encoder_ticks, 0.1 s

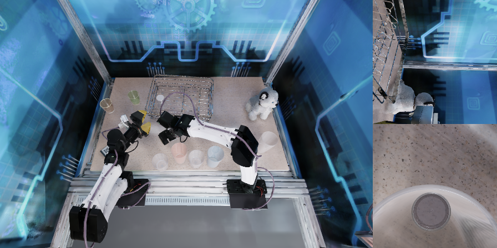R joints 62 111 93 -49 11 22, 247 83 132, 35 26 -90, 61 -80 1, 92. L joints -6 37 15 22 27 -91, 273 198 239, 84 -55 -3, 3 0 100, 93. Camera -170 1 957, 50 1 -87, 1 -100 0
2748,3308,3105,1490,2172,2296,92,1978,2472,2216,2293,2356,1013,93

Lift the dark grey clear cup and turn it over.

2746,3319,3101,1506,2158,2288,93,1978,2472,2216,2293,2356,1013,93
